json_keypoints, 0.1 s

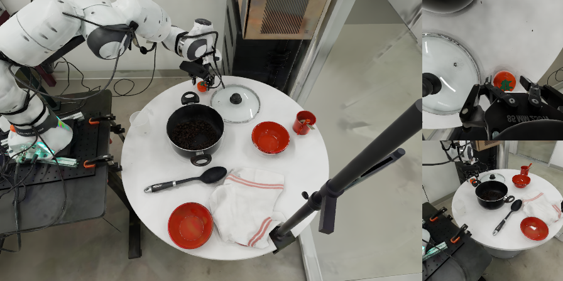R 617 283 23, -8 -8 -99, -74 67 0, 79. Camera 500 -614 939, 10 52 -85, 98 -18 0
{"arm": {"points": [626.0, 292.6, 142.4, 653.0, 249.5, 23.1, 580.2, 315.9, 23.3]}}

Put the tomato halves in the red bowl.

{"arm": {"points": [632.4, 296.3, 136.1, 653.1, 260.5, 16.9, 595.1, 311.8, 16.6]}}
